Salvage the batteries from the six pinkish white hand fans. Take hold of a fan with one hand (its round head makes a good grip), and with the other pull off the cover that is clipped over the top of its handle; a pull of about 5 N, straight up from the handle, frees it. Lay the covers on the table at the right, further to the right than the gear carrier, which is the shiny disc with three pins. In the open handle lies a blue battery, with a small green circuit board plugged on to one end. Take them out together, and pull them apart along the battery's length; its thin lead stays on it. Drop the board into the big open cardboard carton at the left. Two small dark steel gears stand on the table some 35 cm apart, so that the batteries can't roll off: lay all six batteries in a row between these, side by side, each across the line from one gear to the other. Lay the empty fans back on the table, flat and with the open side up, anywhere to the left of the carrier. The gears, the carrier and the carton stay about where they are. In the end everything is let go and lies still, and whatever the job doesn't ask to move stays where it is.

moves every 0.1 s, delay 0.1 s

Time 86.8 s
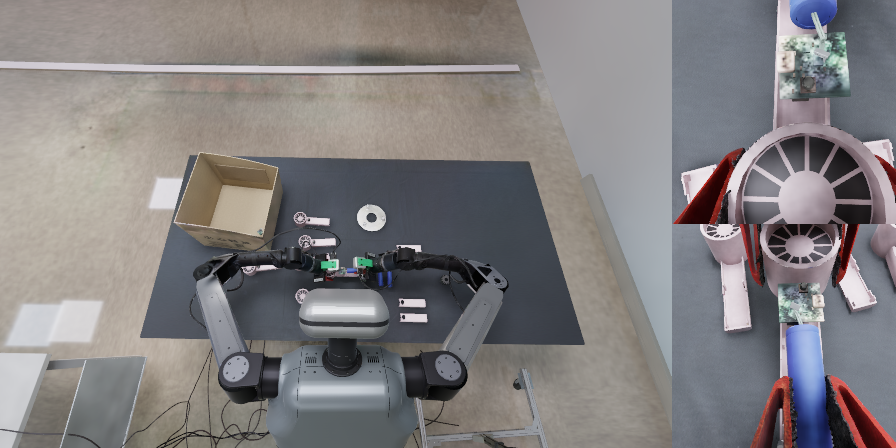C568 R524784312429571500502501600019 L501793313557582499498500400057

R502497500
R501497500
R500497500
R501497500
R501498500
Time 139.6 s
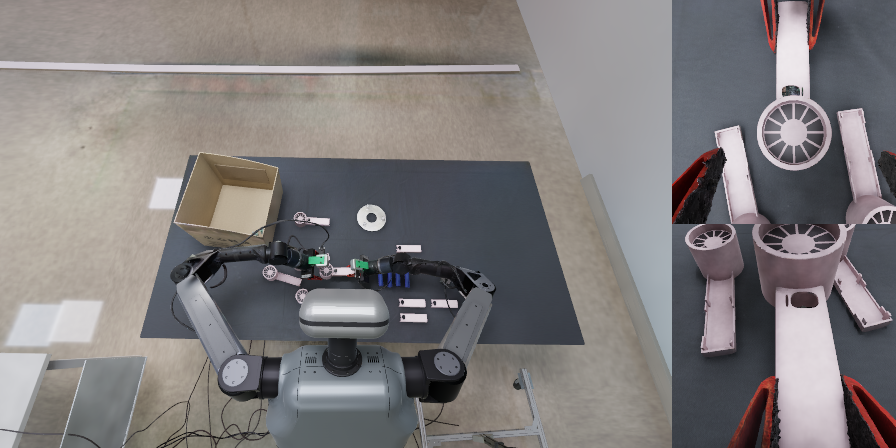C568 R517796312418557500501501600032 L491778313557582500499500400081

R501492500
R499491504
R498491503
R498491503
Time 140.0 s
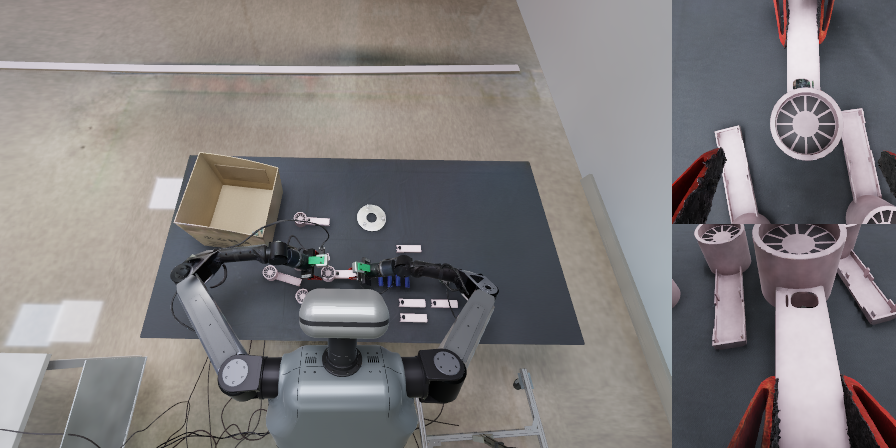C568 R518796310418557500501501600032 L491778313557582500499500400081

R498491503
R499493504
R500495503
R500497501
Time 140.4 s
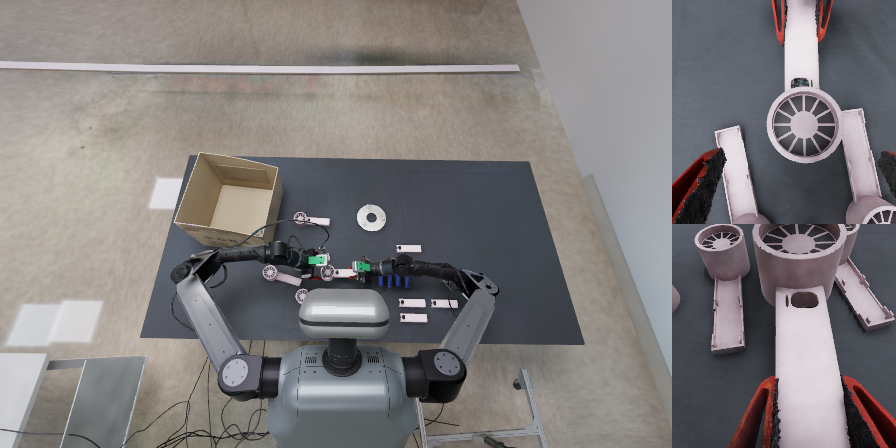C568 R518794311417556501501500600032 L491778313557582500499500400081

hold
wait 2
L505506499
L511513498
L517524496
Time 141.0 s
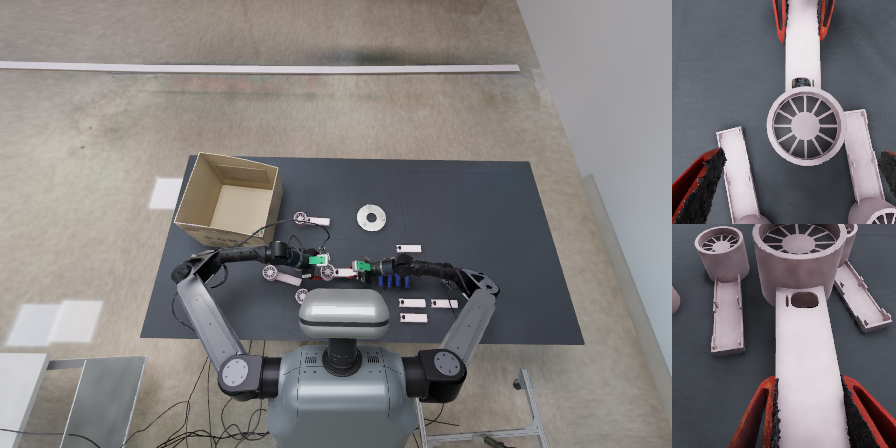C568 R518794311417556501501500600032 L492779313557582500499501400081

L521531495
L519532495498499500500
L516529494
L511523495
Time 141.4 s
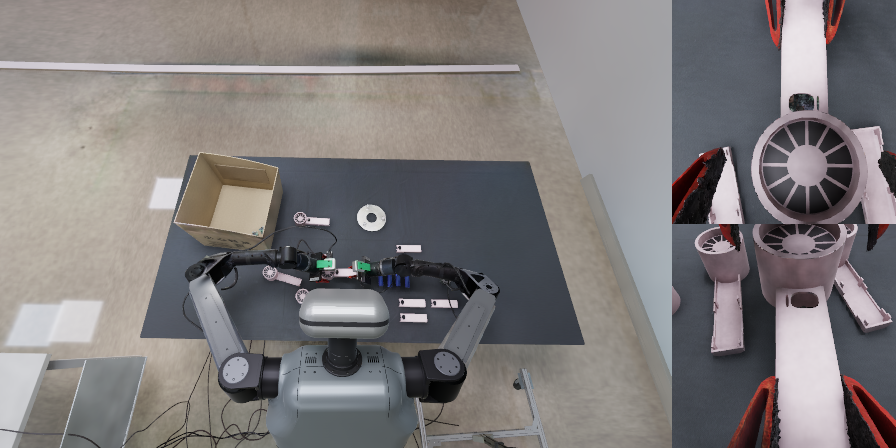C568 R518794311417556501501500600032 L498789313557582501499502400081

L507518497
L504511498
L501505499
L501502500499500500460
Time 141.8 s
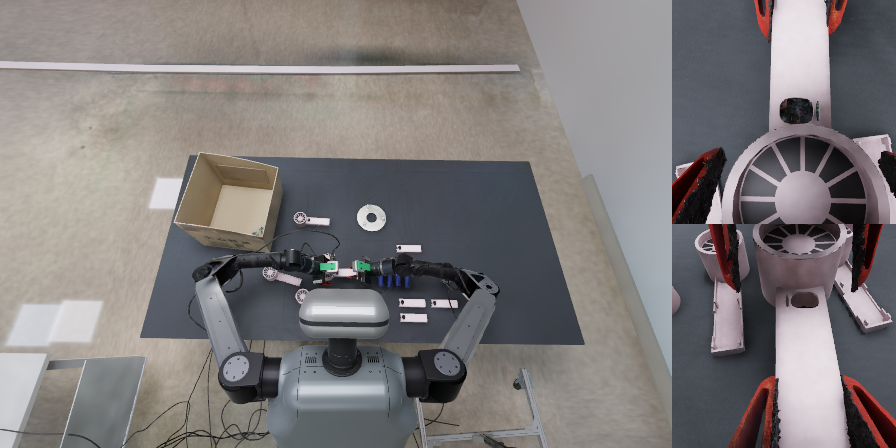C568 R518794311417556501501500600032 L500795311557582500499500400081

L500501501500500500460
L500501501500500500460
L500501500500500500460
L500501500500500500460
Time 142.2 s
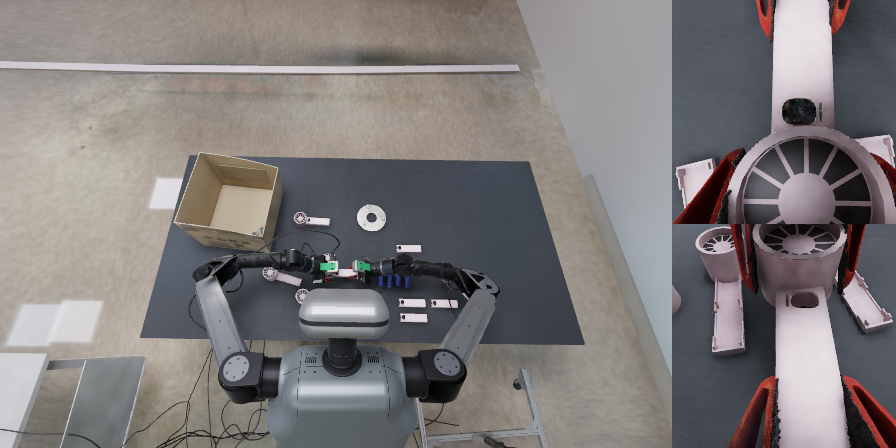C568 R518794311417556501501500600032 L500795312557582500499501400058

L500501500500500500460
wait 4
R500498500504500500490
R500496500509500500490
R499494498512500501490
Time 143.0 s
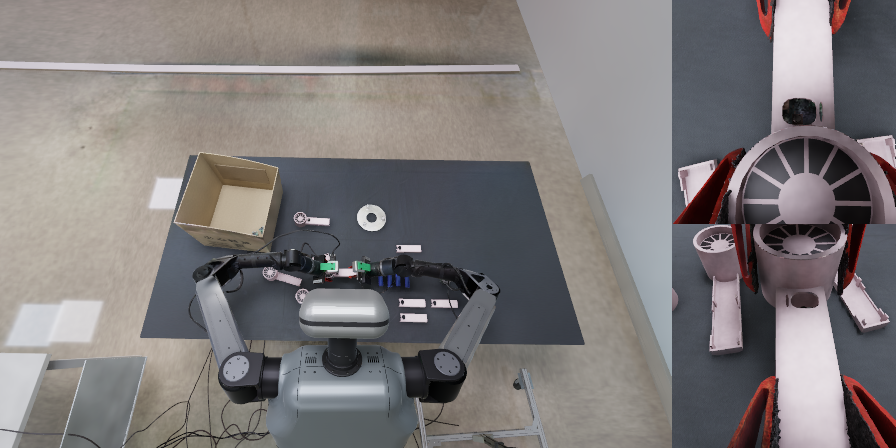C568 R518793311417556503502497600032 L500795312557582501499501400058

R499493498513500501490
R499491498508500501490
R499490498503499501490
R503492500 L502497500
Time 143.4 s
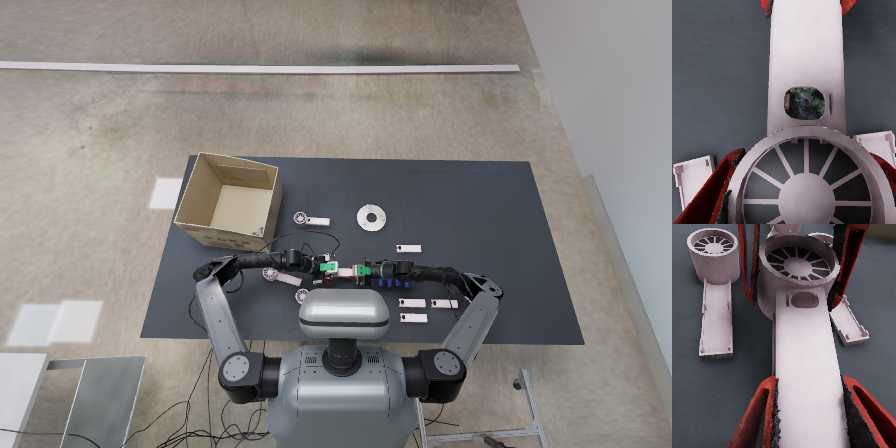C568 R517790311416554511502484599032 L500796311556583500499501400058

R504490500 L502497501
R507486500 L501497502
R509484499 L501498502
R509492501 L500498502
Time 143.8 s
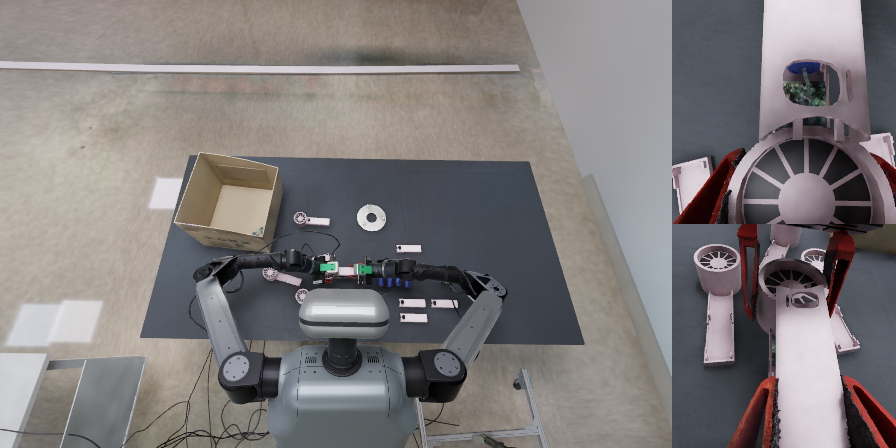C568 R518783311416553511502483599032 L500796311556583500499500400058

R506500500
R503504499
R502504499
R502504499
R502504499
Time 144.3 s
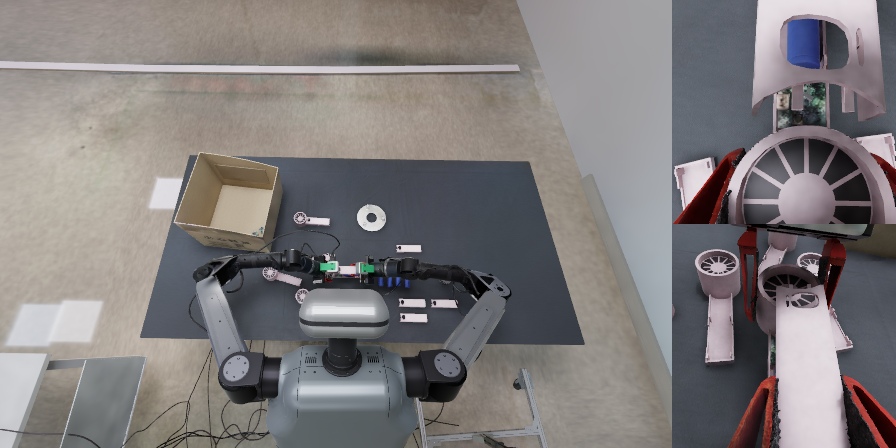C568 R519782311416553511502483599032 L500795312556583500499501400058

R501503499
R501502499
hold
hold
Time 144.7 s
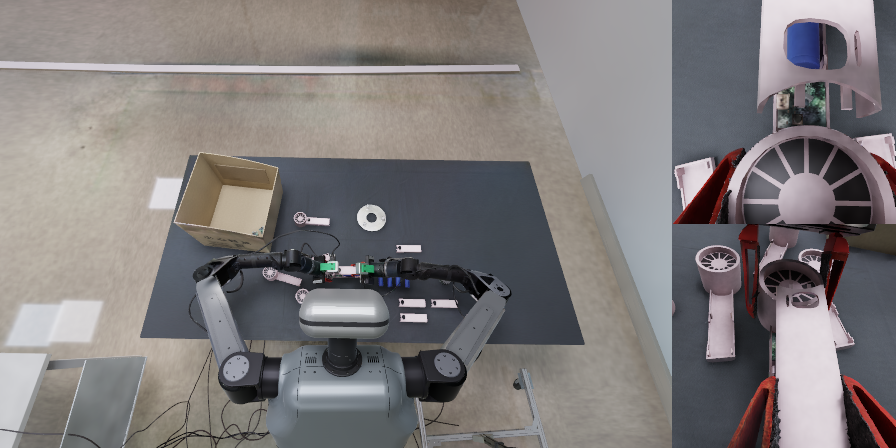C568 R520783311416554511502483599032 L500795312556583500499501400058

R513500500
R525500500
R544501497498502500490
R556503492497502500490
R565506484496503499490
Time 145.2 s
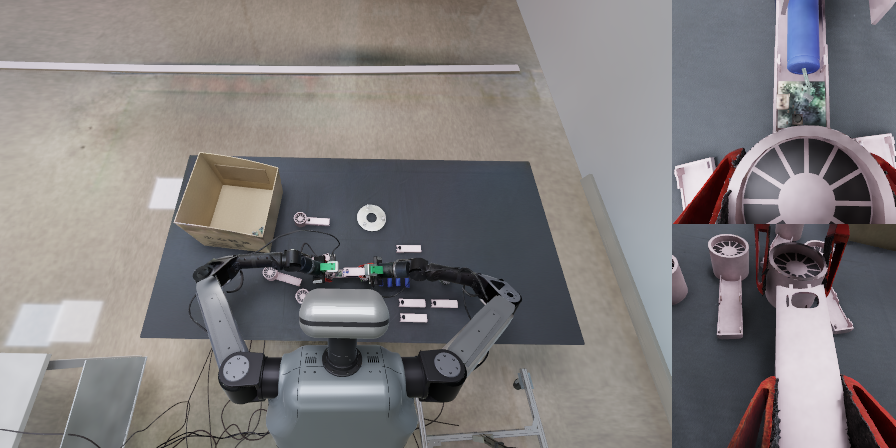C568 R530782309416554509499482598032 L500795312556583500499501400058

R568508478496504499490
R568508474496503499490
R568509473495503499490
R568509473494503498490
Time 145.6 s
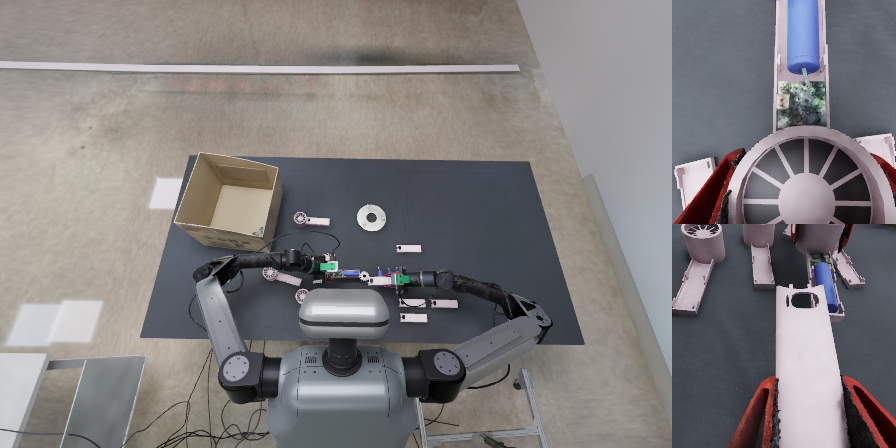C568 R554784299416553507499485599032 L500795312556583500499501400058

R569510473495504498490
R568509473495504499490
R568510471494504498490
R567509472495503498490
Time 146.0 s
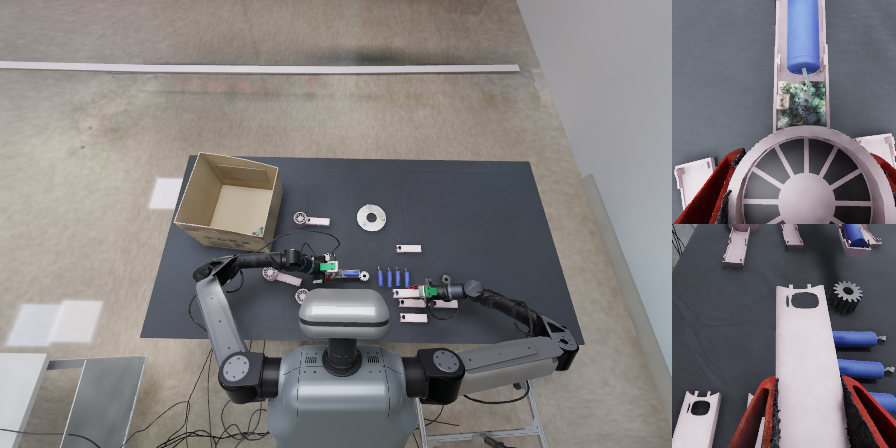C568 R579787288416554506500490599032 L500795312556583500499501400058

R567509471496502498490
R567509471496502498490
R566509471495503499490
R560518473495503499490
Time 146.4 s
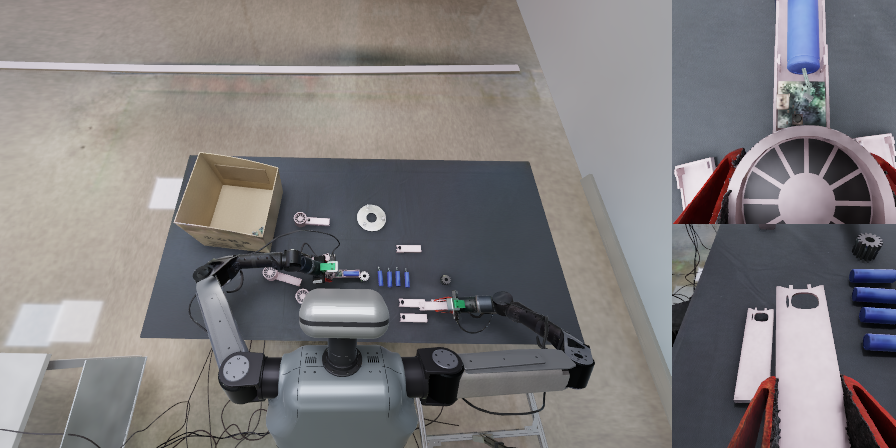C568 R604790276416554504500494600032 L500795312556583500499501400058

R555528475495502498490
R534537483496501499490
R514542491497501500490
R500537496497500501490
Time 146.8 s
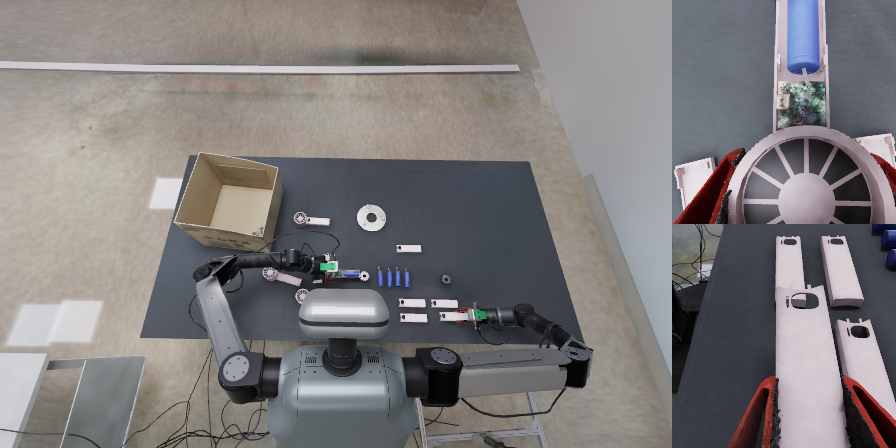C568 R624801268418557504503498600032 L500795312556583500499501400058

R497529498
R497518499
R497512499
R498506500500500501514
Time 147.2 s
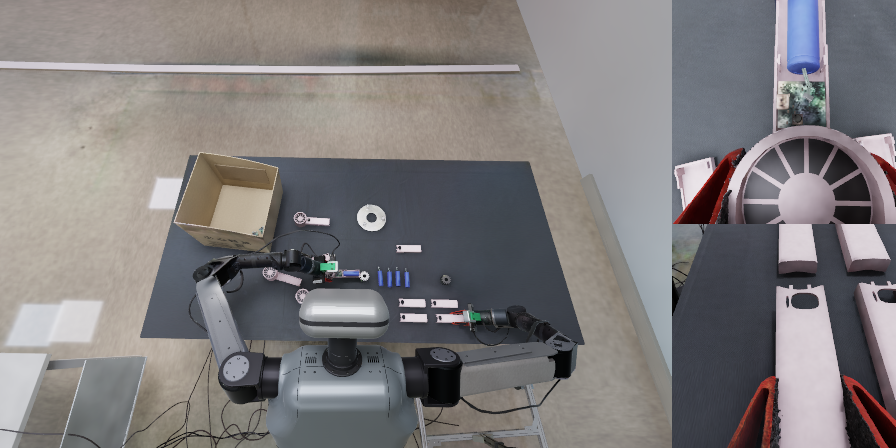C568 R623810267417556502502500600032 L500795312556583500499501400058

R499503500500500501511
R499502500500500500509
hold
hold
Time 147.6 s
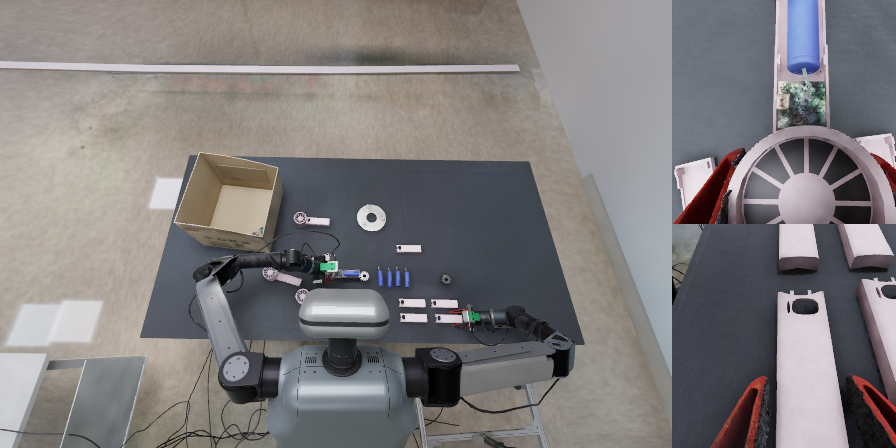C568 R623811267417556502502500600042 L500795312556583500499501400058

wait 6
R500487500
R500475500
R498456503
R494444508501500497500
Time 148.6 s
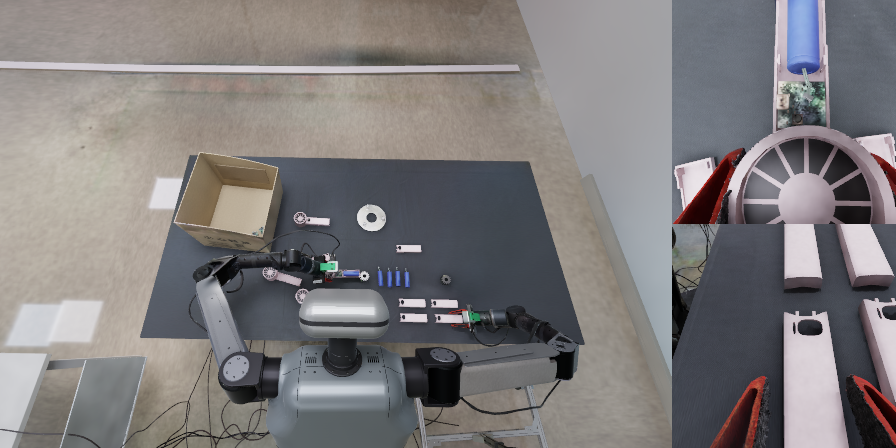C568 R621806267416555501502501600042 L500795312556583500499501400058

R474451519502500496490
R458464527503500496490
R443478532503499498495
R439487534503498498500
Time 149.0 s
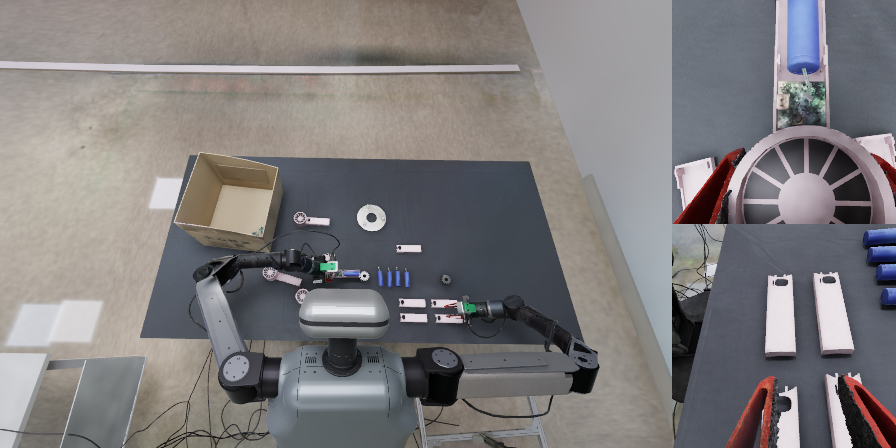C568 R609791274420560501503503600033 L500795312556583500499501400058

R436491534503497498500
R433491534503497498500
R433491534503497499500
R433491533503497499500
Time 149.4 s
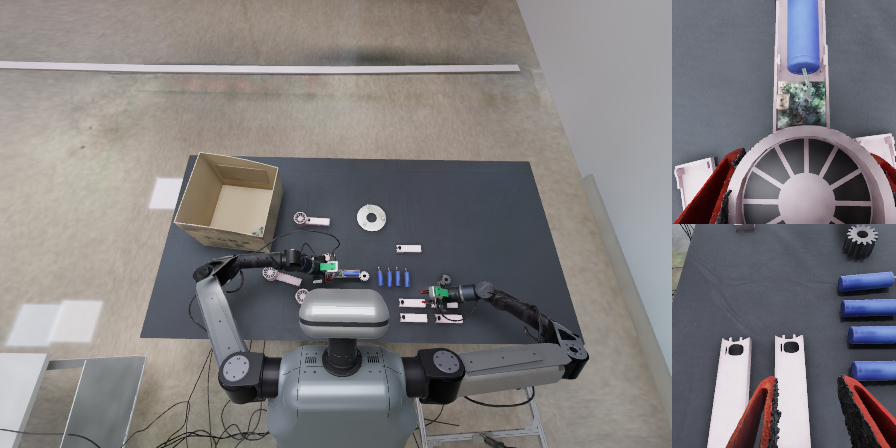C568 R586788287423564501504502600033 L500795312556583500499501400058

R433492533502497499500
R432491532502496499500
R431491532503496498500
R430491531503496498500
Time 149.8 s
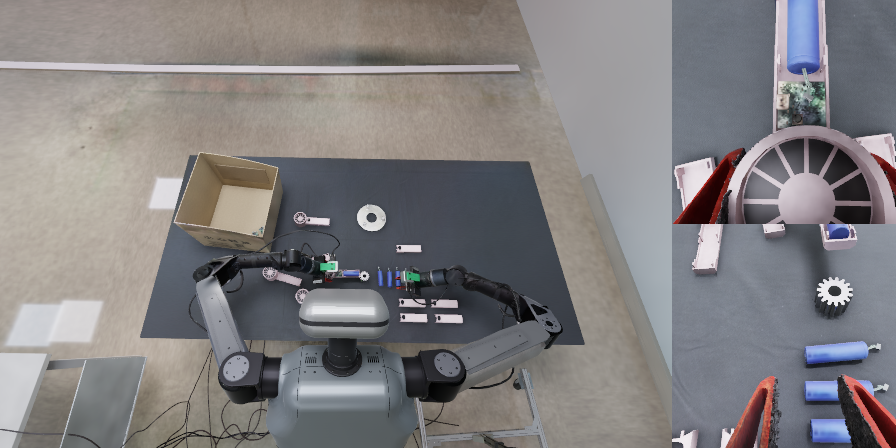C568 R562787300426567501504503600033 L500795312556583500499501400058

R429492524502496499500
R428494518502496498500
R437497510502496498500
R444497504502496499500
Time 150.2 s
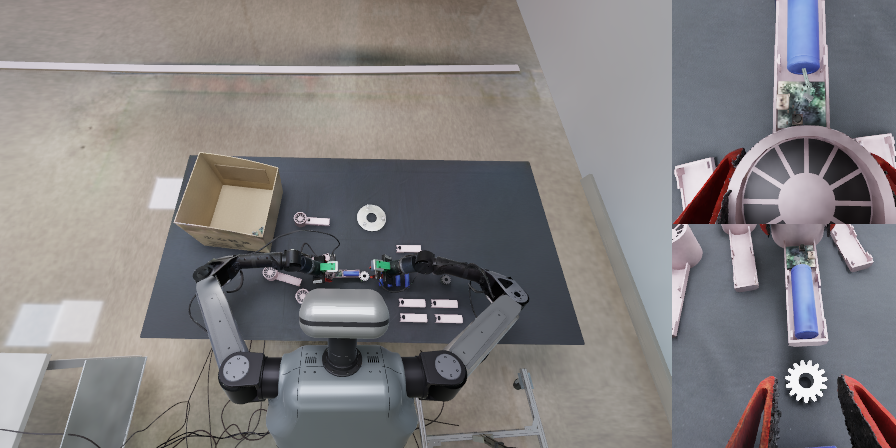C568 R536785310428569500502502600033 L500795312556583500499501400058

R459498501
R469498500501498499500
R485499501
R495499502
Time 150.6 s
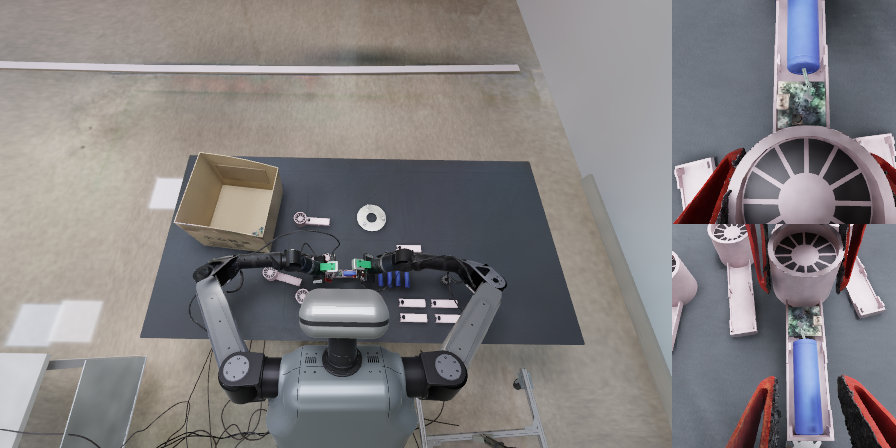C568 R521784310429570498499501600033 L500795312556583500499501400058

R501500503
R502500503
R502500503
R502500502
hold
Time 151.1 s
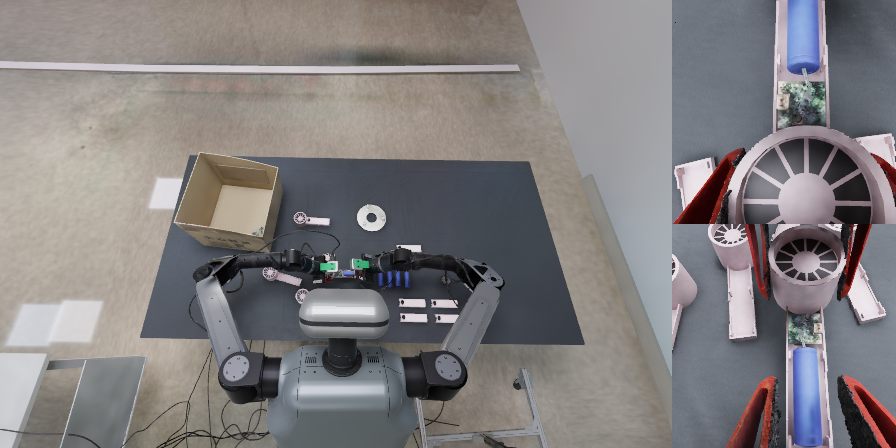C568 R520784310429570499498501600033 L500795312556583500499501400058

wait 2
R499511501
R497522501
R496527499
R495525496
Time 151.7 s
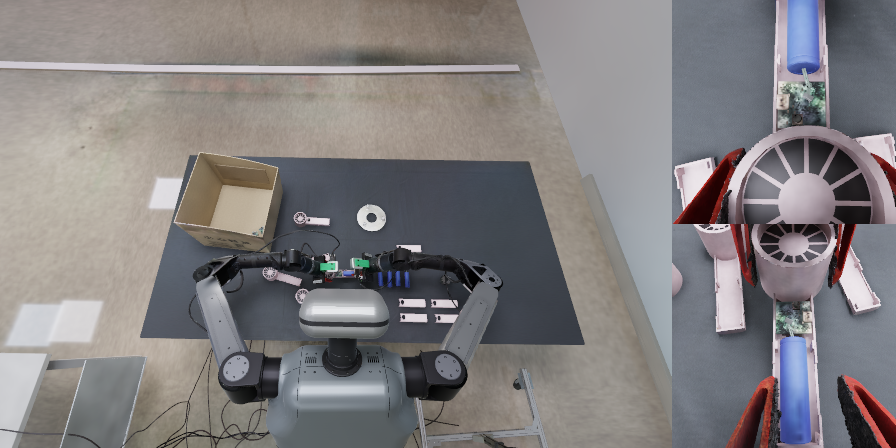C568 R521789312430571500500499600033 L500795312556583500499501400058

R497517497499500500493
R497510497499500500493
R497505498
R498503498
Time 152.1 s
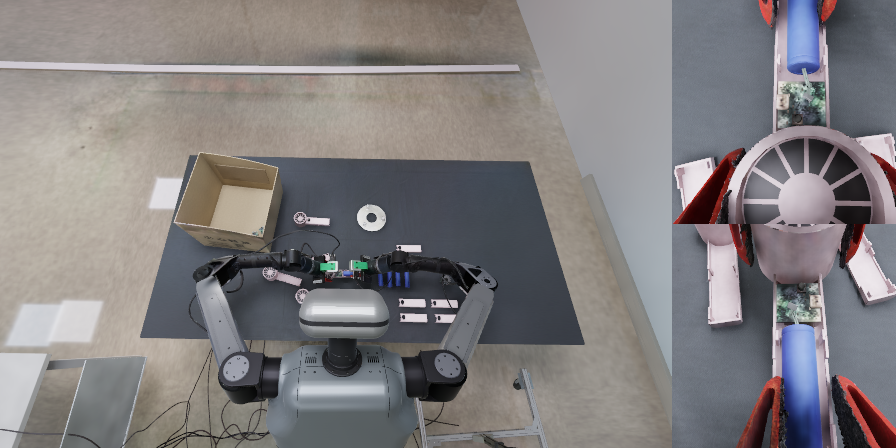C568 R520795312430571500500500600027 L500795312556583500499501400058

R498501498500499501474
R498501497500499500474
R498501498500500500482
R498501498500500501482
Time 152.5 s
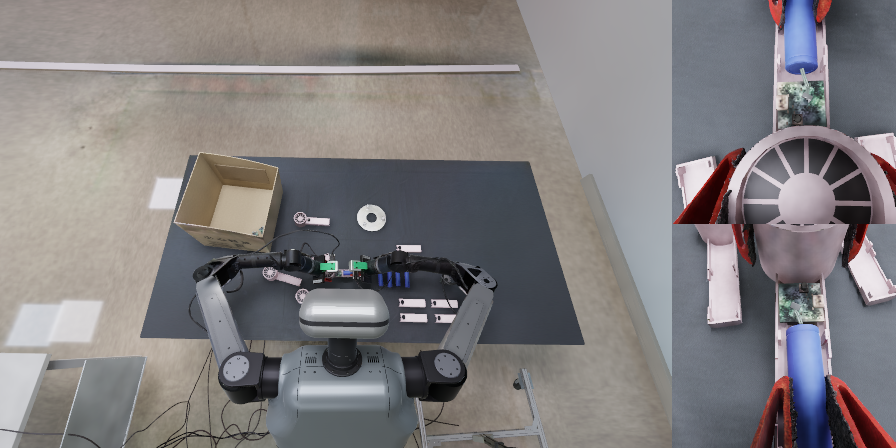C568 R520795312430571500500500600019 L500796312556583500500501400058

R499501498500500501482
R499498498
R500495499
R500491499
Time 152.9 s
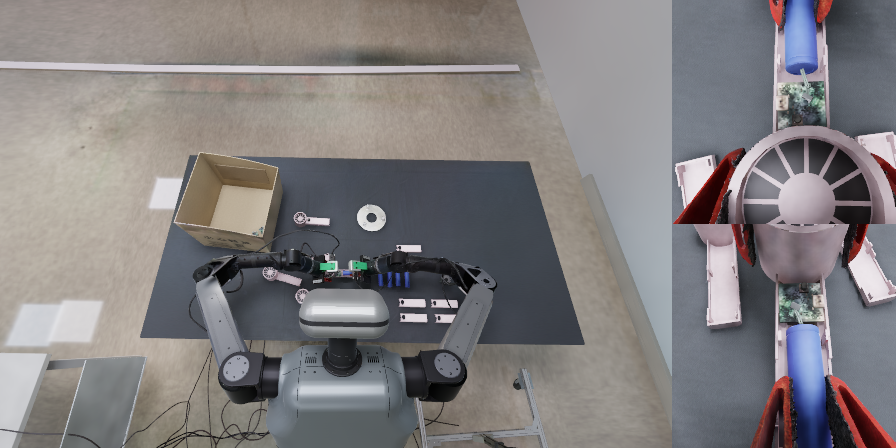C568 R520795312430571500500500600019 L500796312556583500500500400058

R499488499
R502480500
R504473500
R510475501
